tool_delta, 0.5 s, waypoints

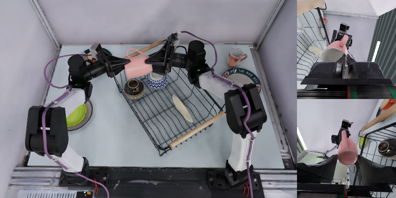R -13 692 570, -98 0 21, 6 97 25, 71. L -100 663 562, 87 -6 50, -11 -99 6, 5. Camera 958, -2 86 51, 100 2 0

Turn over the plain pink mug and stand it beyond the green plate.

R503500479499500499514 L499498502500500500495
